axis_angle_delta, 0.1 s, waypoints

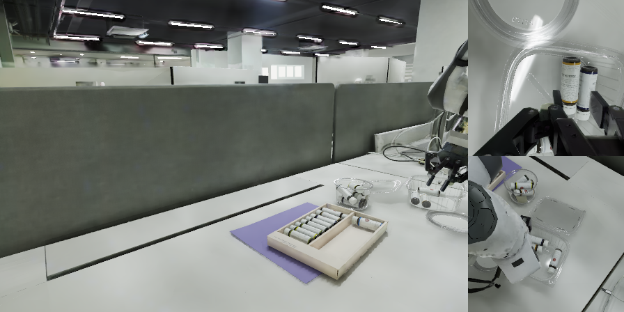R 469 -468 71, 28 14 -95, 86 40 31, 31. Camera 185 518 376, 79 -57 -23, -59 -81 -3

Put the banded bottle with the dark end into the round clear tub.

position: 1.0 0.2 -2.2; rotation: -0.49 -0.83 -0.26 0.3; gripper: 3.1
